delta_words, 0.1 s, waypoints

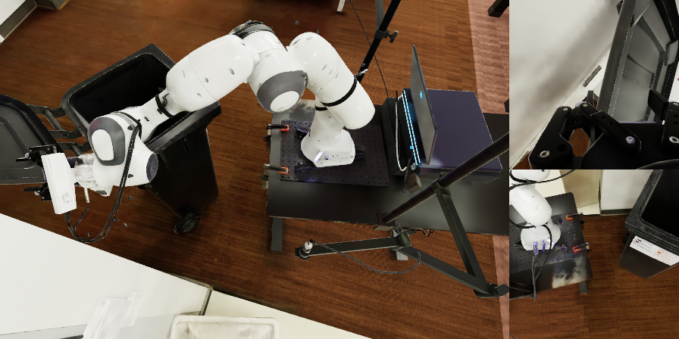R -584 648 299, -99 12 -1, -8 -62 78, 75. Camera 1058, 1 90 44, 100 -1 0

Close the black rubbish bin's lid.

R left 25 down 3 away 1 tipaway 0 open 9
